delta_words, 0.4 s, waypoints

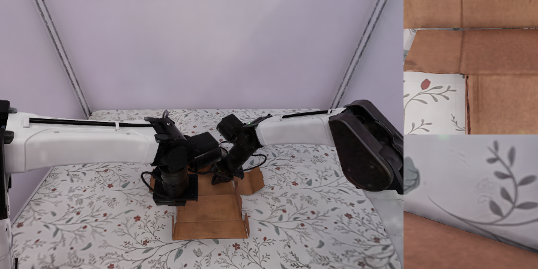R 32 563 434, -51 86 -4, 86 51 2, 0. L -69 495 315, -4 99 16, 100 4 1, 1. Camera 578, -1 64 77, 100 2 0

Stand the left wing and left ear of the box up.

R right 2 down 5 near 3 tipnear 1 tipright 1 L right 3 up 7 away 18 tipaway 3 ccw 1 tipright 1 close 1
